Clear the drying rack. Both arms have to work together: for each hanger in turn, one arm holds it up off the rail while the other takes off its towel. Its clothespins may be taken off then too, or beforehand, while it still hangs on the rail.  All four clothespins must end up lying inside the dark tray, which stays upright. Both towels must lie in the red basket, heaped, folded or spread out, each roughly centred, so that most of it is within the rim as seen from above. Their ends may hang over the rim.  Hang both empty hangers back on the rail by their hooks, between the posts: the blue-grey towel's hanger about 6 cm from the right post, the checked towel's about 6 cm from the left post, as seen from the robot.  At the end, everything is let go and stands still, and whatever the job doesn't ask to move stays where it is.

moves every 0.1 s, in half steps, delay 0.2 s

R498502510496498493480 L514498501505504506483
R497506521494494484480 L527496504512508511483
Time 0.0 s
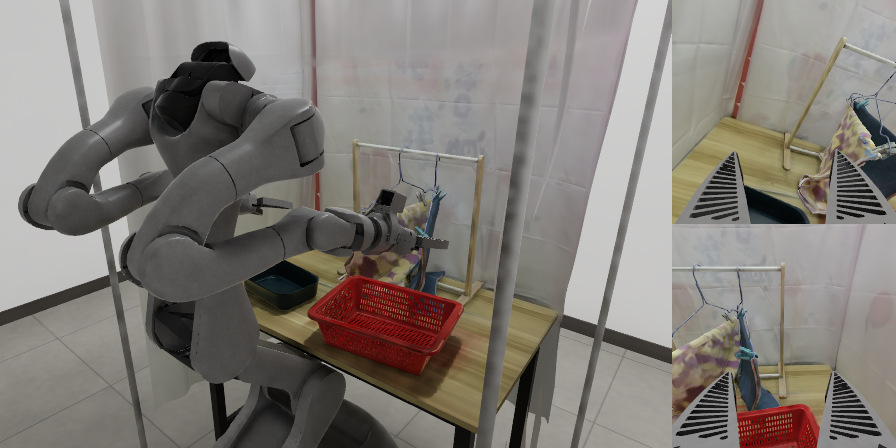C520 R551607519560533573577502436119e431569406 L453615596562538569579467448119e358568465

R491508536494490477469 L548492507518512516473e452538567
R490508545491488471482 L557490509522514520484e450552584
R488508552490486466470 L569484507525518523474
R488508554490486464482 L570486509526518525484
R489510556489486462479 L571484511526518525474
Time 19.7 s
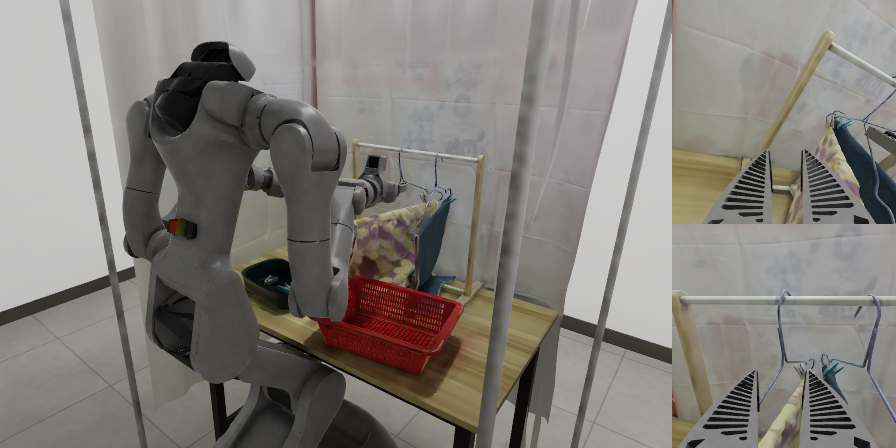C520 R545596604544516588589500455059e479611455 L496610621578533553563458435040e377608520

hold
R507500512500504500500
R516502526500508500500
R520502543501508502492
R525500552503510500492
R524498550503508500484
R520498549503506500489
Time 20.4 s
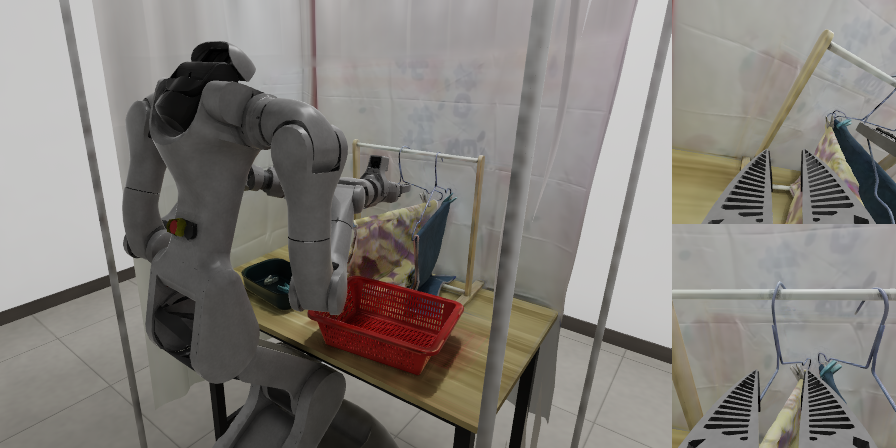C520 R549598609549516586587500450053e479611461 L496610621578533553563458435040e377608520

R512494529502504499495
R505494519
R503496516
R502498512500498500461
R501496504501498502461
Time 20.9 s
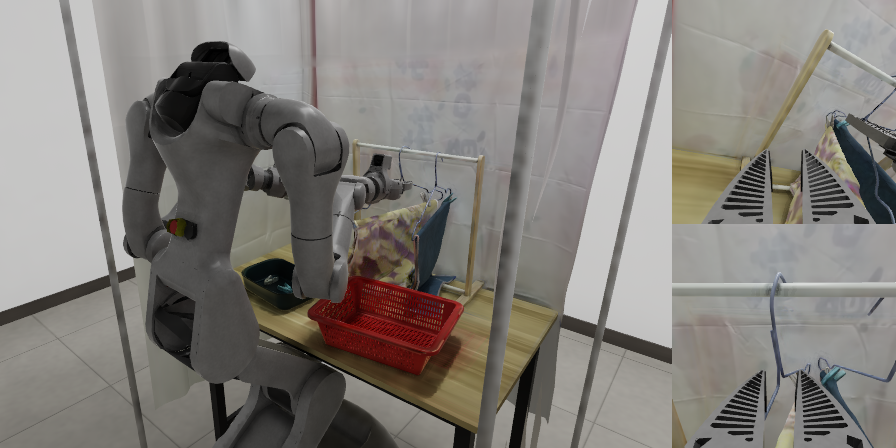C520 R553598617553516584585500447039e479609470 L496610621578533553563458434040e377608520

R498498501501500502480
R500500500500500500495
R500500500500500500495
R500500500500500500495
R497488500
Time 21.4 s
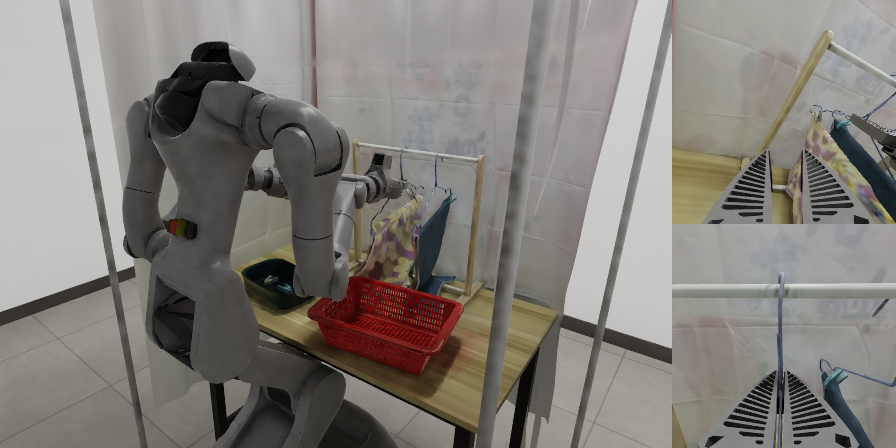C520 R554598618552516584585500447005e480609471 L496610621578533553563458434040e377608520

R496478498
R496468495
R493464495
R495468497
R496474498
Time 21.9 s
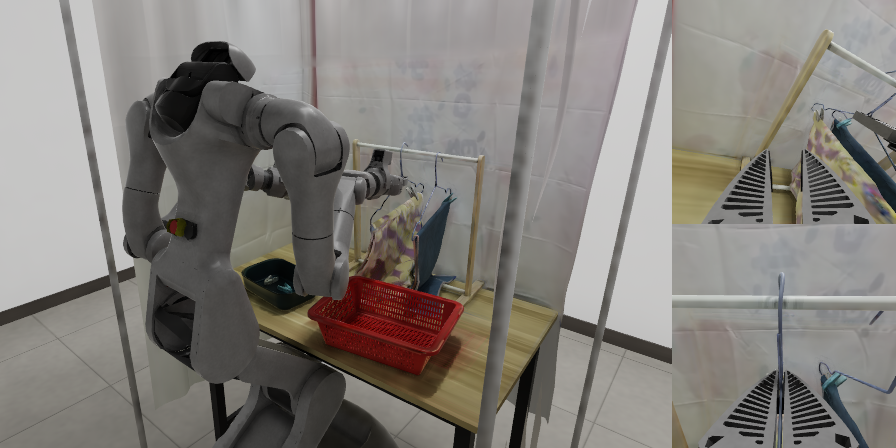C520 R553595617552516584585500447005e480608471 L496610621578533553563458434040e377608520

R497484500
R497490500
R497494500
R498494501
R497496503
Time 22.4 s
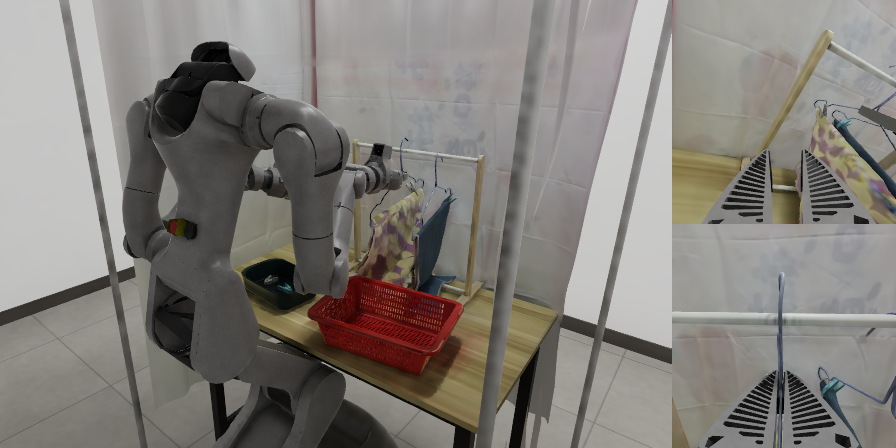C520 R553591617552516584585500447005e480608473 L496610621578533553563458434040e377608520

R497496503
hold
hold
hold
hold
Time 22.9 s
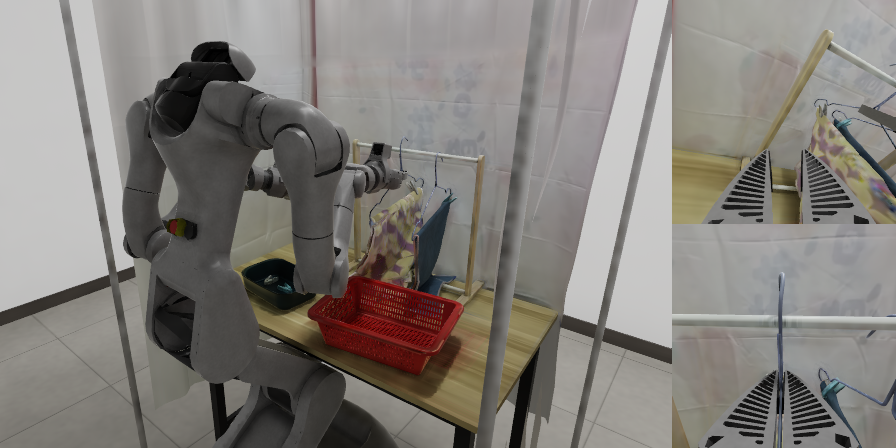C520 R553590617552516584585500447005e479608473 L496610621578533553563458434040e377608520

R498498494505500506504 L522492505499500496500
R494496487509500511500 L546486508499500493500
R493496482512500514500 L564476514499498490500
R492498481511500517500 L569470520500496487500
R492498481511500517500 L566468520500496487500
R492496481511500517500 L565470518500496487500
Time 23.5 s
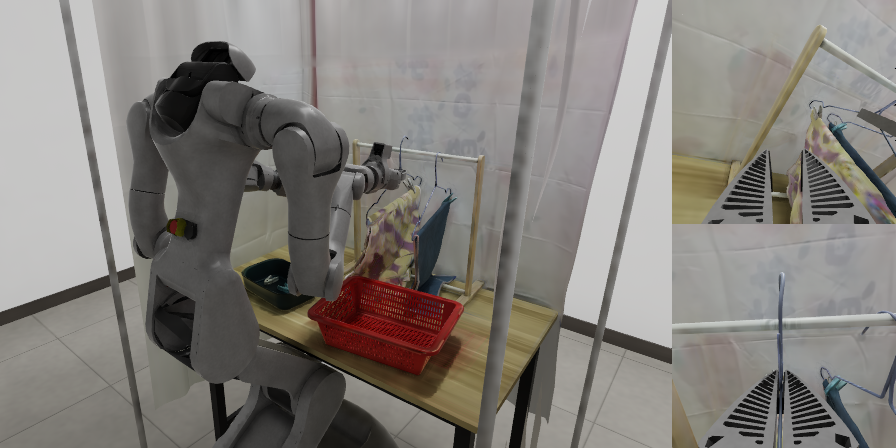C520 R551589615551514585585509447005e476608471 L505609622579531553561455435040e383610522

R492496481514502517500 L568470519500496487500
R493496480514502517500 L569470520500496487500
R496500485507500512500e494502484 L548474517499496490500
R496498485507500512500e499504483 L548474517499496490500e527500527
R499496483510502512500 L557474518499496490500e529498531
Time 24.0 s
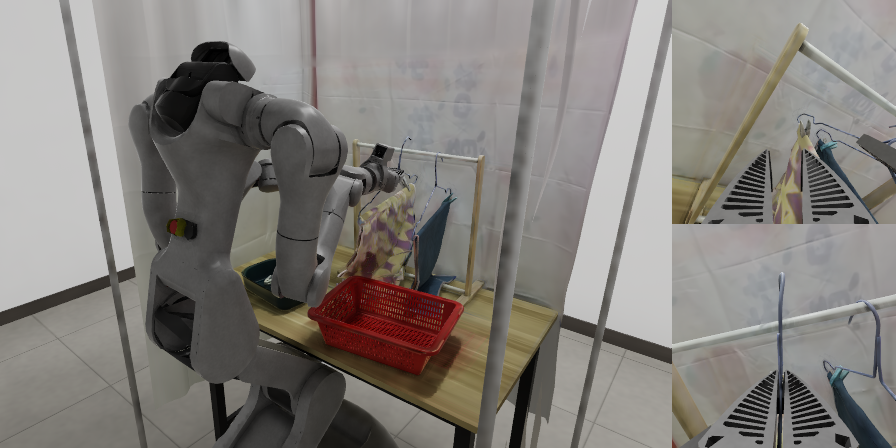C520 R548588611550513586582525448005e469608468 L522603625580524555558448437040e395611526

R499498480512502514500 L557474518499498490500
R499500483507500512500 L544476515499498490500
R498498486506500510500 L537478513499498490500
R498498488506500508500 L530482511499498493500
R498502491506500508500e507504484 L525484508500498494500e507498520
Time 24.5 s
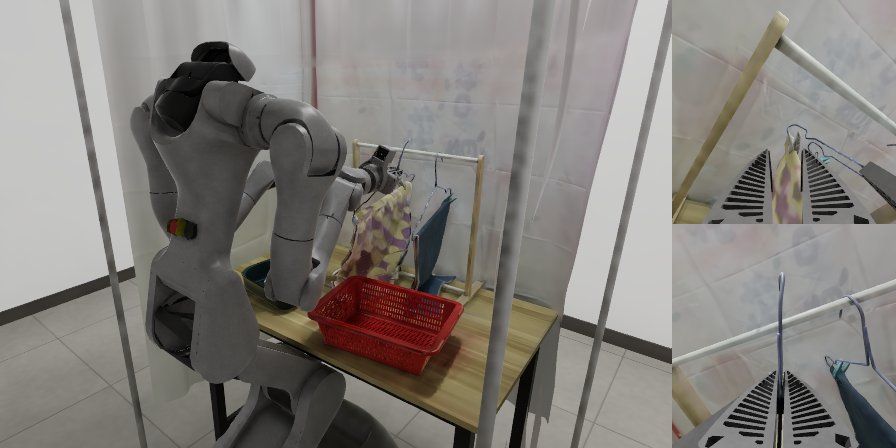C520 R547587608549511586579536450005e467608465 L533599627581519556556444439040e402611531

R501500492505500506500e511506485 L519486507500498494500e501498523
R504498492503502503500 L513488510
R502496493 L512490508
R500498494504500505500 L512488505500498494500
R499500496 L509490505
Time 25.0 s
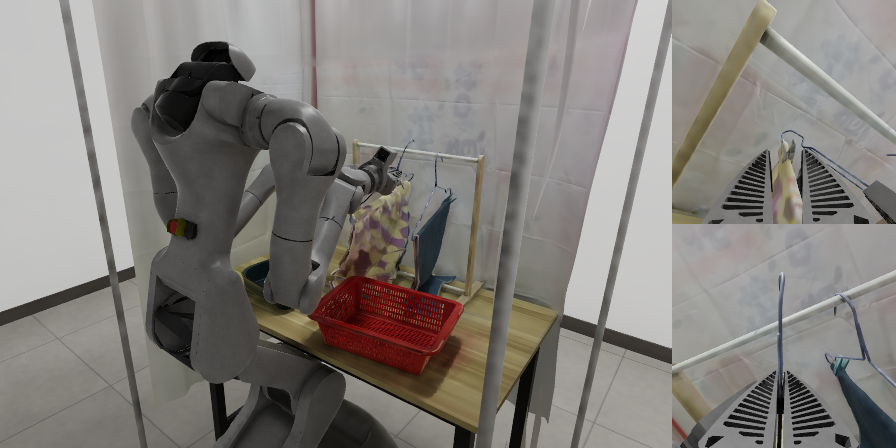C520 R547587606549511587577541451005e467608463 L538598629581517557555442439040e404611534

R499498496e509504489 L507492505e496498517
R500498494504500505500e511504488 L509492505e495498519
R502496493 L508492506
R502496496 L505492503
L503492503
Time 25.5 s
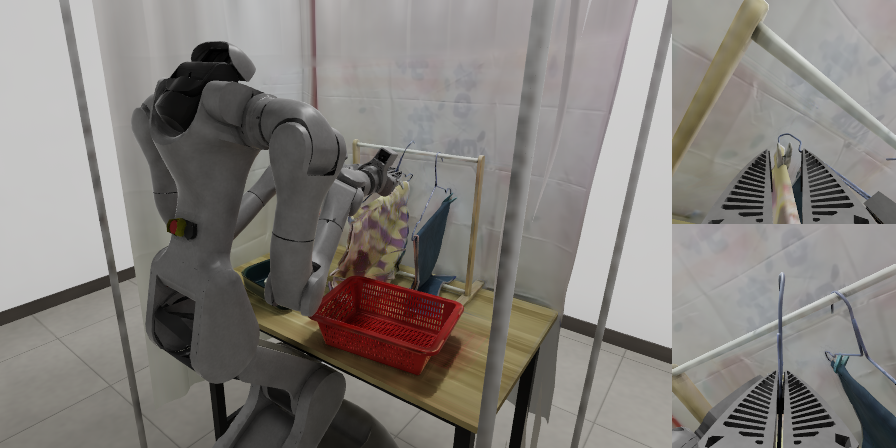C520 R546587605549510587576544452005e467608461 L541597629580515557554441440040e404611536

L501494504
L501494504
L501496502
hold
hold
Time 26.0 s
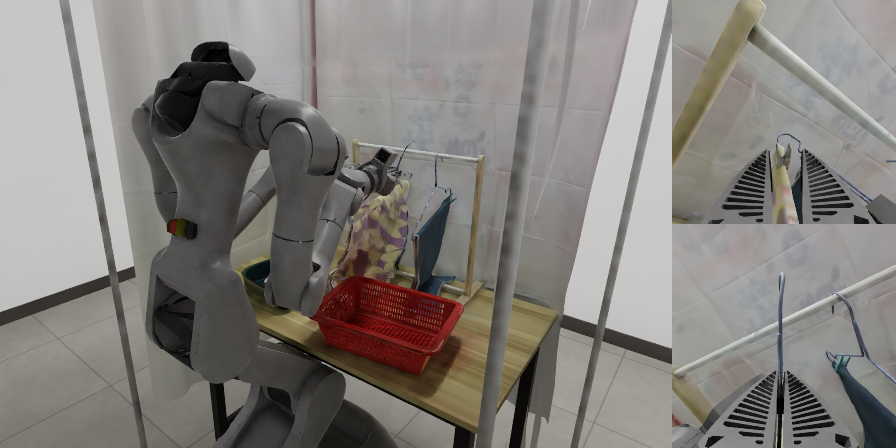C520 R546586605548510587576545453005e468608461 L541596630580515557554441440040e405610537

hold
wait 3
L509502508499500498494
L520504517499500498494
L531504524500502497494
L536504530
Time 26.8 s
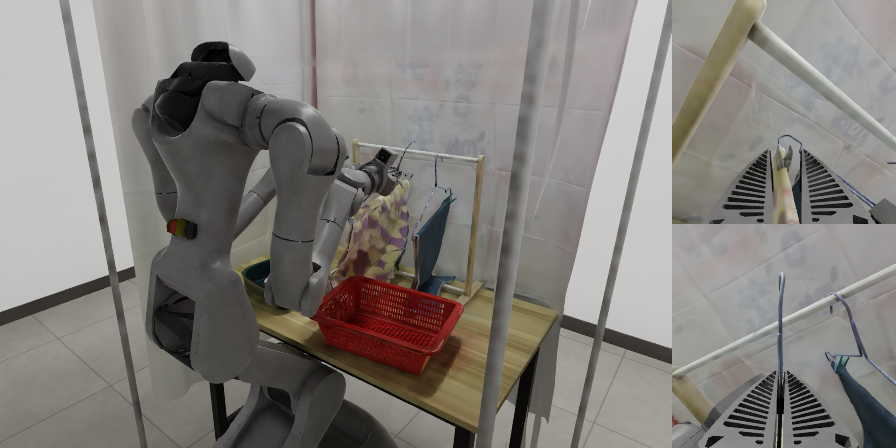C520 R546587605548510587576545453005e468608461 L543596630581515557554440440036e406610538

L531504531
L526502528
L517500520
L510500512e502494522
L504498507500500500475e496496517
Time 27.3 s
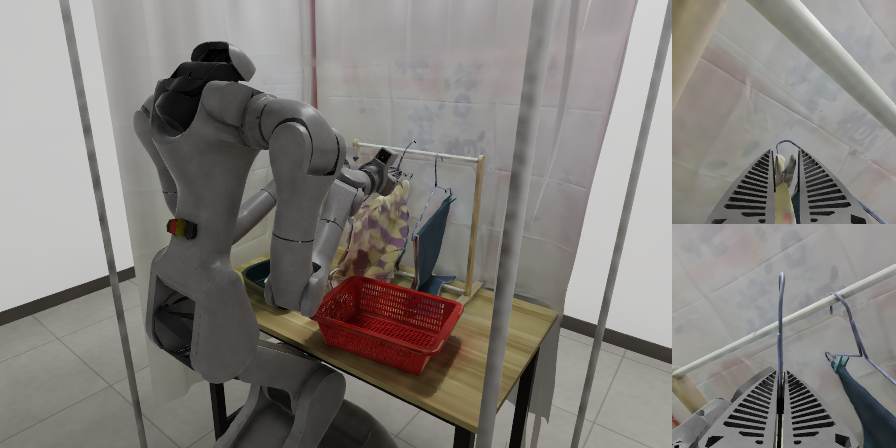C520 R546587605548510587576545453005e468608461 L550598636581514556552440440032e411608543

L500500503500500500475
L498500501500500500491
hold
hold
hold
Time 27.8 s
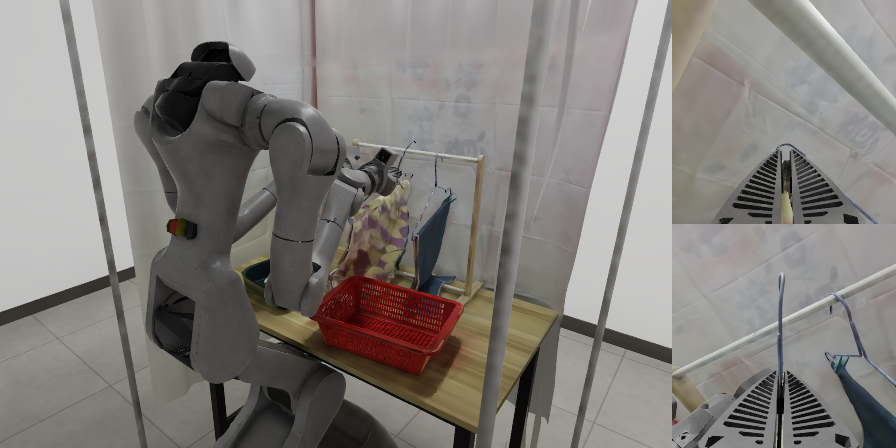C520 R546586605549510587576545453005e468608461 L551597637581514556552440440010e411608546

L493494501
L486486502
L473480499
L465478496
L466484494
L474492493
L479498494
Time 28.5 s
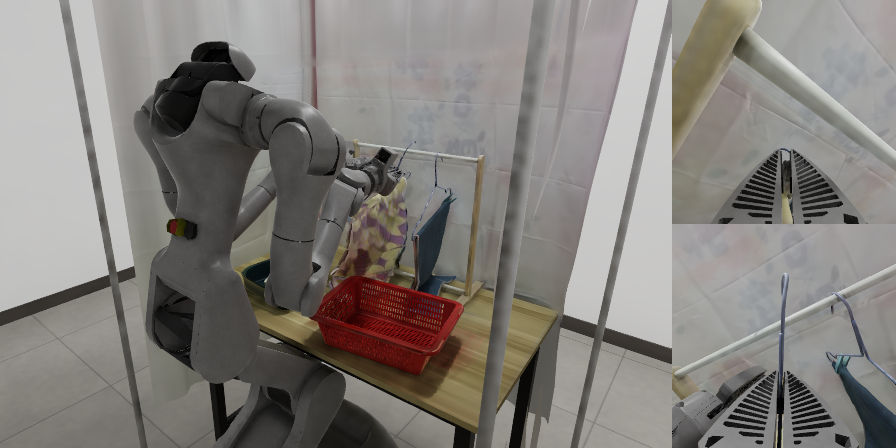C520 R546586605548510587576545453005e468608461 L546592637582513556552439440010e409608545

L482500494
L486502496
L489502496
L489504496
L486504496
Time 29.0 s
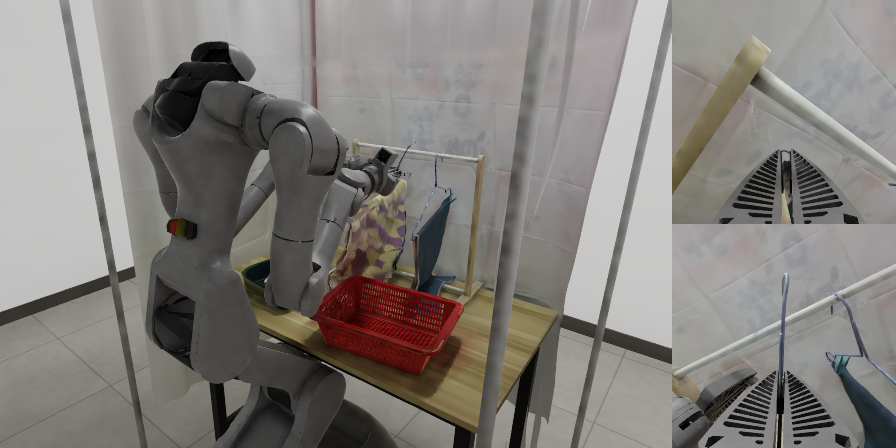C520 R546586605548510587576545453005e468608461 L542590636581513557552439440010e406609544

L486504496
L490504498
L496506498
L499506498
L499506498
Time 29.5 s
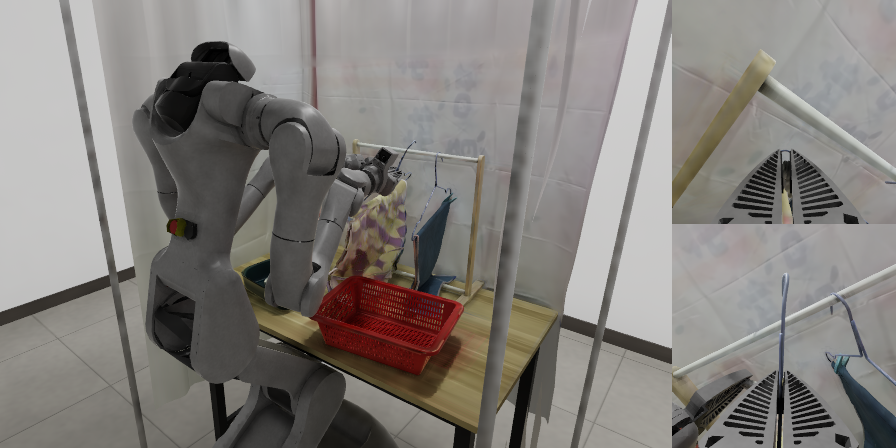C520 R546586605548510587576545453005e468608461 L540590635581513557552439440010e405609543

L499504498
L499504498
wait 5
L478510492502502506500
L456520485503502513500
L441530479504504517500
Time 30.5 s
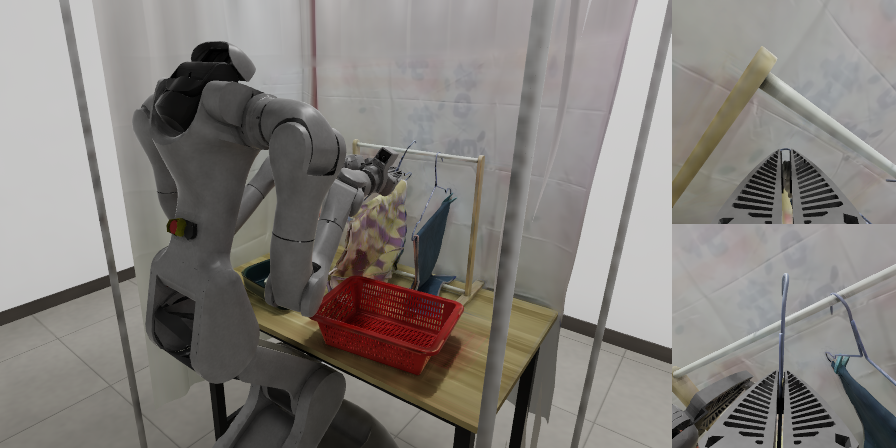C520 R546586605548510587576545453005e468608461 L539591635581514556552440439010e404609542

L438532473504506517500
L440532475504504517500
L441532474505504519500
L438532473505506519500
L436532473505506519500
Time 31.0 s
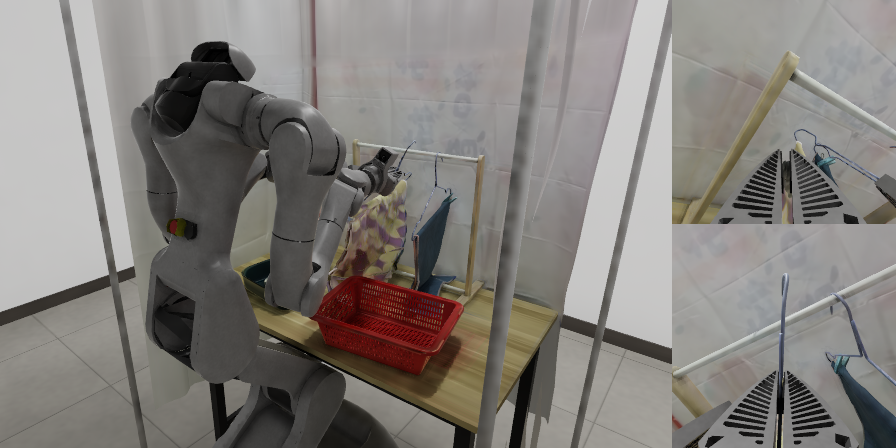C520 R546586605548510587576545453005e468608461 L525597630580523555558450436010e393610540

L456524479503504513500
L459526479503502513500
L447532477503502516500
L438538473503502519500
L459528479500502513500
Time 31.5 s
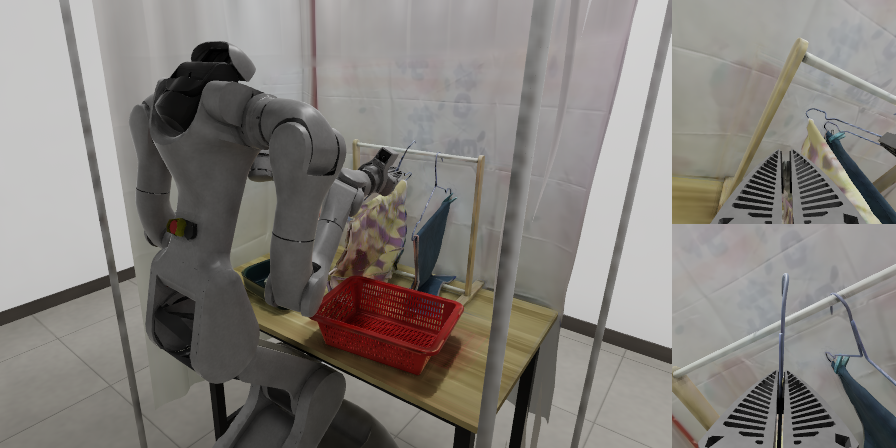C520 R546586605548510587576545453005e468608461 L511603625578532553562461432010e382608538

L461530478500500513500
L453538475502498514500
L444546471501496517500
L459534482500496513500e457484492
L462534482500496513500e456482495
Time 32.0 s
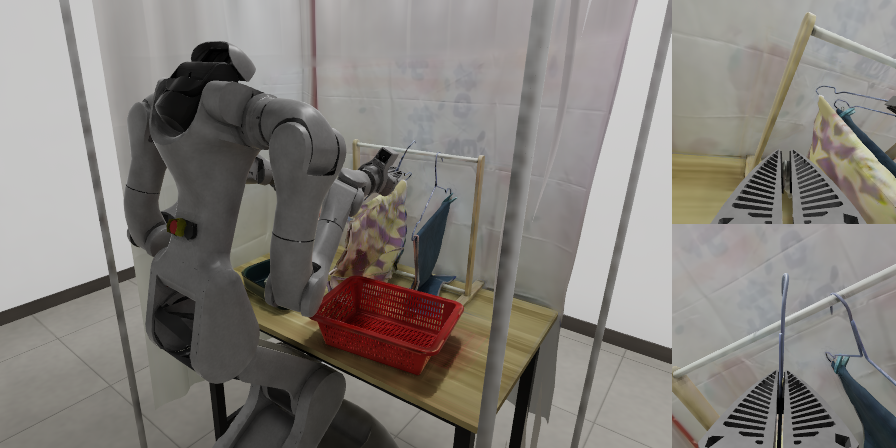C520 R546586605548510587576545453005e468608461 L499611619574541554567470432010e373606533

L454538479502496514500
L449544470500496516500
L465532480499496511500
L464534478499498511500
L455540475502496514500e459478485
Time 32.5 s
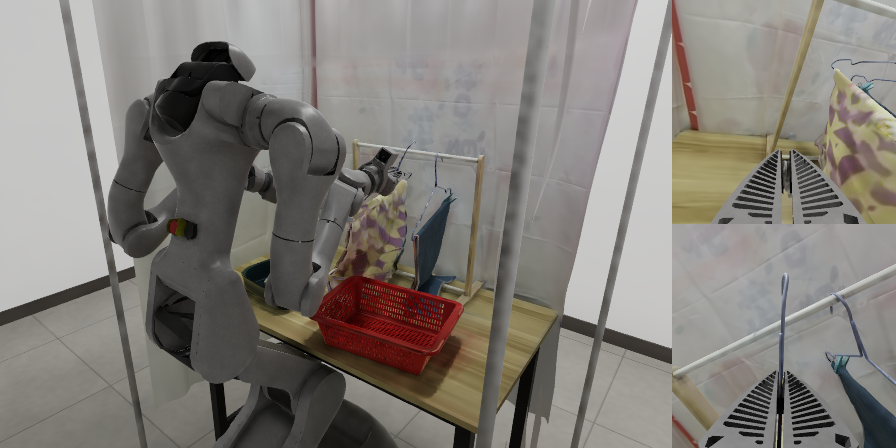C520 R546586605548510587576545453005e468608461 L487621615566549557573479435010e364603528

L446548473501494517500e453474485
L465532480499496511500
L465532480499498511500
L457538474500496513500
L446548470500494516500
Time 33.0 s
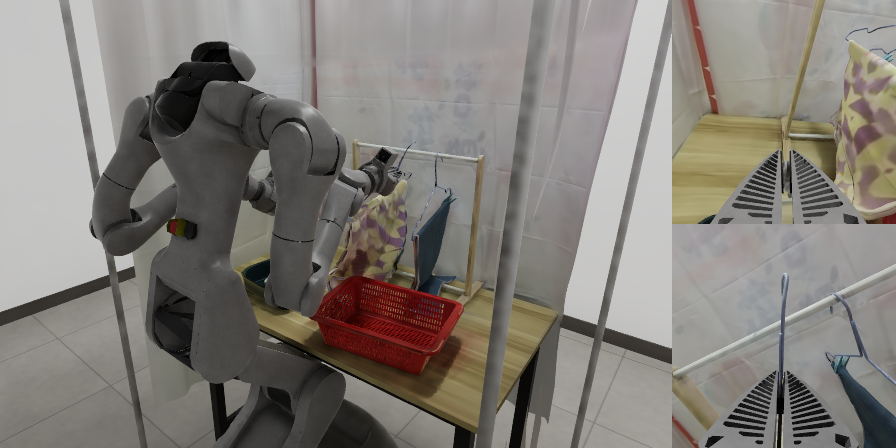C520 R546586605548510587576545453005e468608461 L477630610557556560577487438010e356599524

L464532478499496511500
L465532480499498511500e475480495
L457540476500496513500e471476490
L450548471500496516500
L465532480499496511500
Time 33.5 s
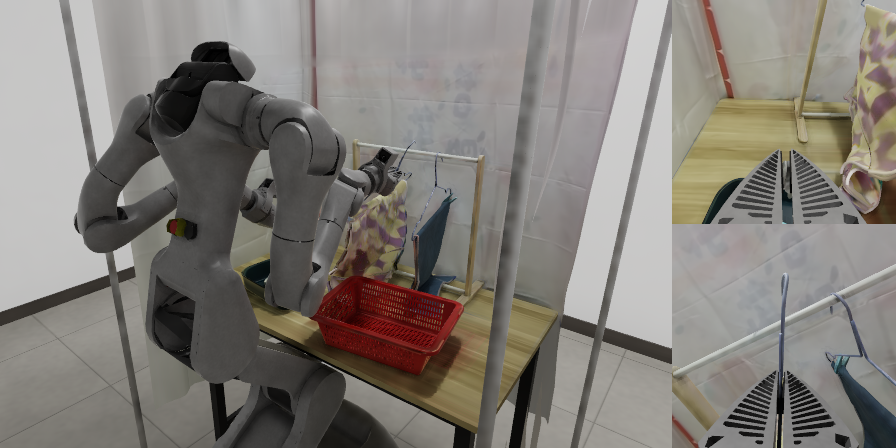C520 R546586605548510587576545453005e468608461 L466639605548562562580497440010e350594520

L469536484499496508500
L463548484501496507500
L454560479499496508500
L470540483
L477542488
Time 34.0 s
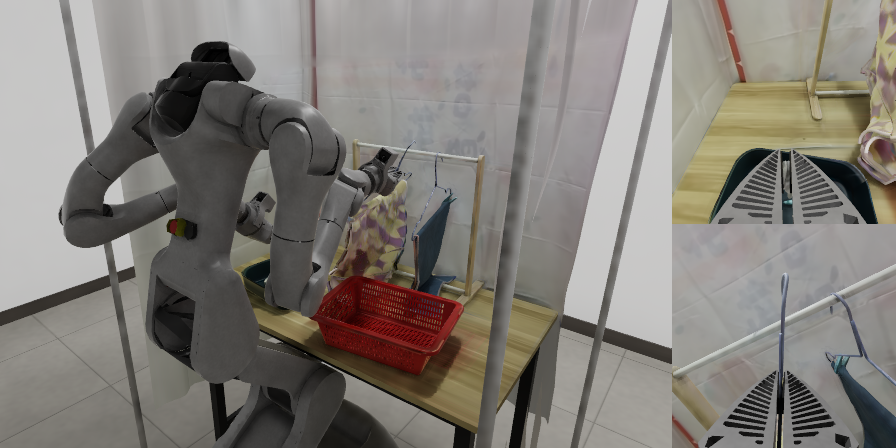C520 R546586605548510587576545453005e468608461 L455649600539566564582505444010e345589517

L481550493
L478554490498500501500
L482540491e495494488
L491530495e498498488
L493528495
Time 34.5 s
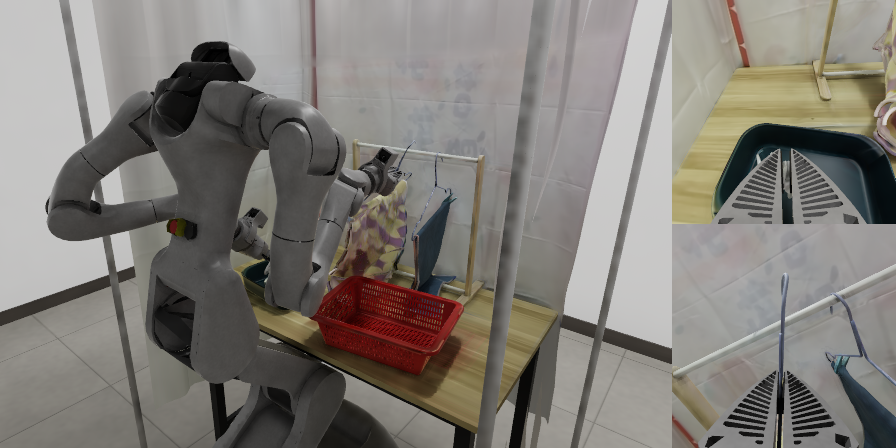C520 R546586605548510587576545453005e468608461 L449661598537568563583507444010e340584515

L496524498
L497520497
L500516497
L500512497
L502508499
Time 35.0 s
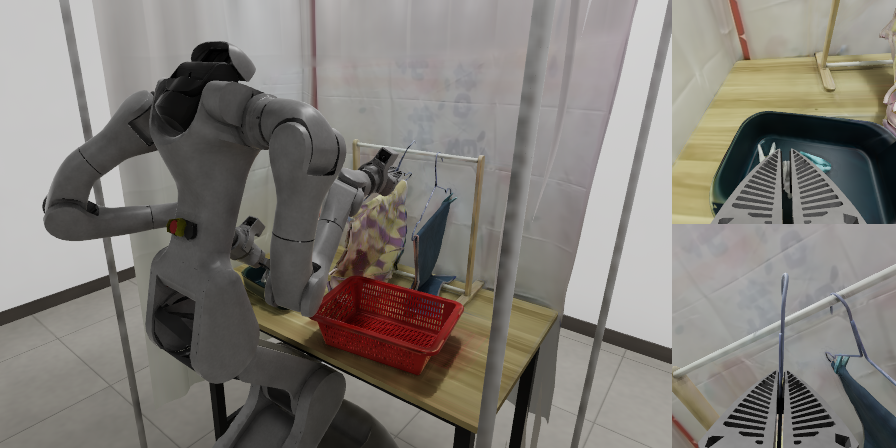C520 R546586605548510587576545453005e468608461 L447667598537568563583507444010e340584514

L503508497
L504510499
L504510499
L506506500500498497500
L507502502500498497540
